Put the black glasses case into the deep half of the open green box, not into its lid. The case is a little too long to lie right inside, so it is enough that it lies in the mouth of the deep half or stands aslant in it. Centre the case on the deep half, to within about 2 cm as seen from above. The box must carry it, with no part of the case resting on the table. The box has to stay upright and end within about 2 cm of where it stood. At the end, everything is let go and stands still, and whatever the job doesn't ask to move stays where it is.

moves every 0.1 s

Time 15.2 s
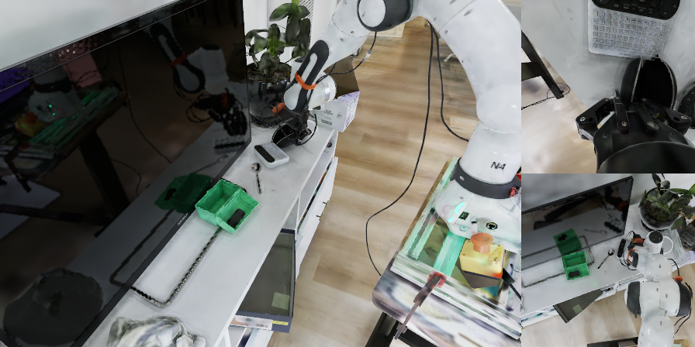C541 R535698524499600504444497583013e577548456

hold
hold
hold
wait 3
R501488499
R501475499
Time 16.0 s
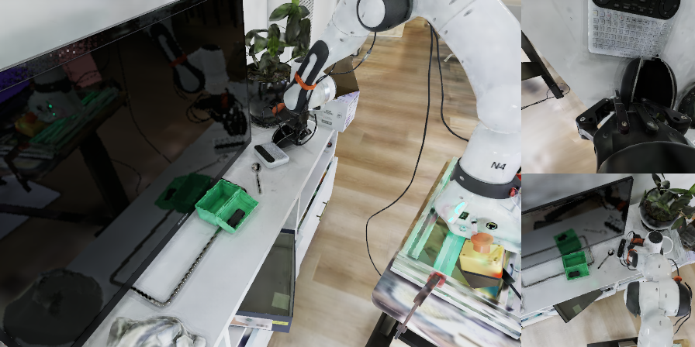C541 R535698524500600504444497583013e577547455

R496459491500498500490
R491444482500496501490
R483435466500492501490
R479432452499489501490
R480442446499489500490
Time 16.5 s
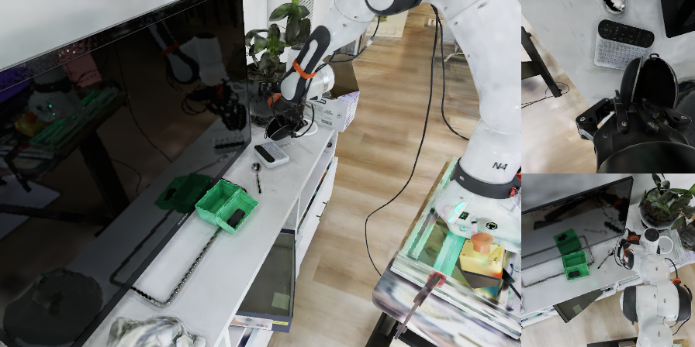C541 R527683519497600506438493578013e577537449

R483453445499490499490
R486463448499491499490
R493474462499494499490
R492480464500495499490
R489484464500496500490
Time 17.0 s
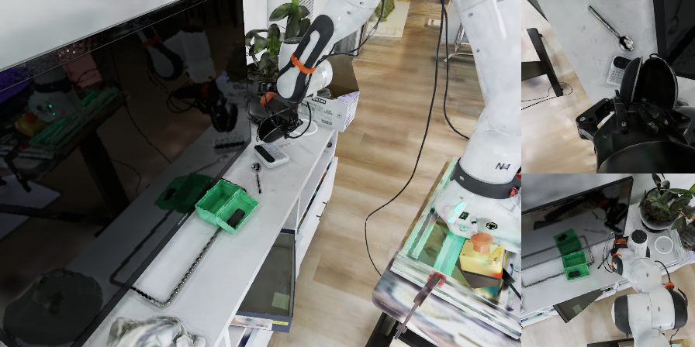C541 R520675503496600505430494571013e577527440

R484485459501495500490
R486486467501497501490
R483487464501497501490
R482487463501497501490
R480488459501496501490
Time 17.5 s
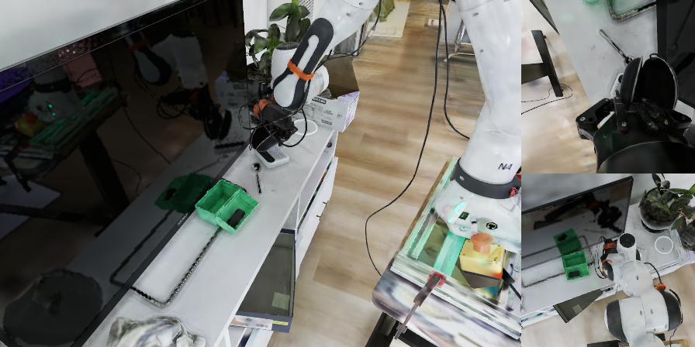C541 R513674490496600505425493566013e575525435

R484488467501497501490
R483488466501497501490
R482488465501497501490
R480488461501496502490
R484488468501497502490
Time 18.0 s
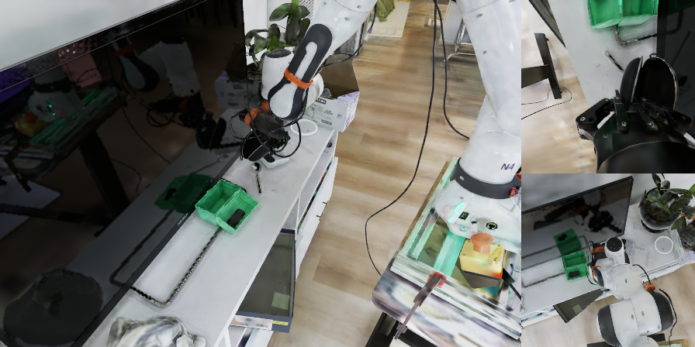C541 R505674477495600505421492561013e572524429

R483488466501497502490
R482488464501496501490
R479488460501496501490
R483488467501497501490
R482489466501497501490
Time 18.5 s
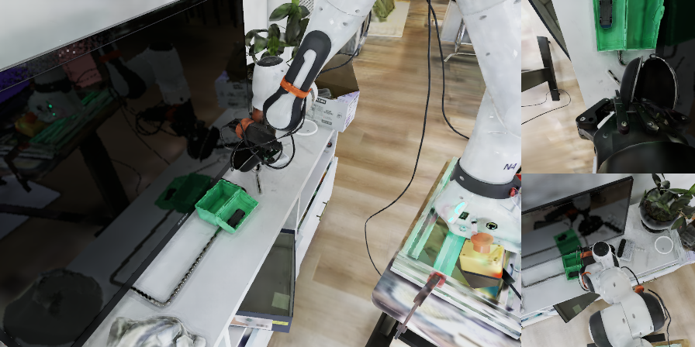C541 R498674465494600506418491556013e569523424

R481489466501496502490
R478490462501496502490
R483491470501497502490
R480493468501497501490
R477495468501496501490
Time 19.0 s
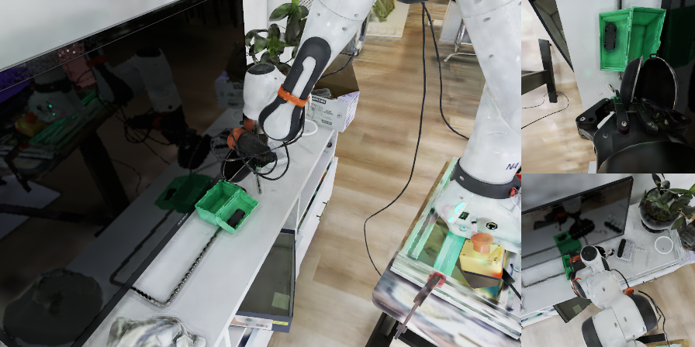C541 R491674452492600506414490550013e567524418

R473497466501496501490
R476498473501497501490
R476500476501498501490
R478501480501498501490
R478501483501498501490
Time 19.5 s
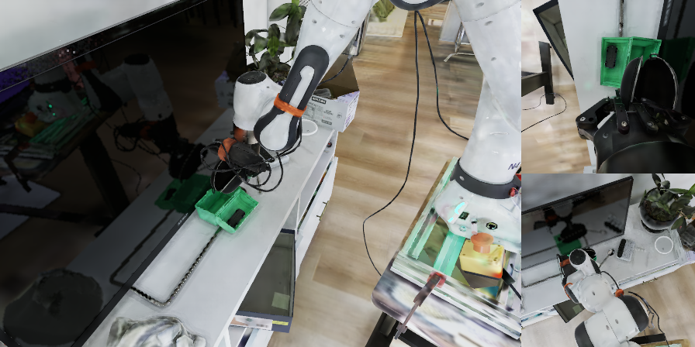C541 R484674442491599506412489545013e564525414

R480501485
R481500487500499501490
R484500490
R486499491
R487498492500500500490
